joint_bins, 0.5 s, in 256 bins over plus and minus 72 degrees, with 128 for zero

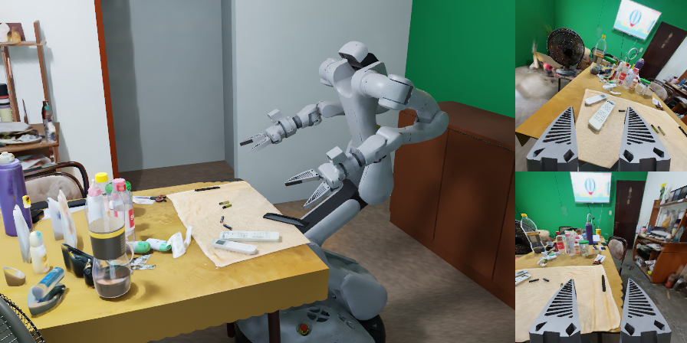R joints -144 5 9 -166 5 -24 6, 352 -267 186, 93 -2 -37, -3 -100 -1, 119. L joints 141 -17 -10 -166 -17 32 -11, 348 263 171, 92 0 -40, 13 -95 29, 119. Camera 1009 1688 827, -32 -88 -34, -94 34 0

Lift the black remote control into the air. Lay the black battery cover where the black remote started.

151 131 149 125 156 95 136 227 109 145 94 129 98 157 118 228
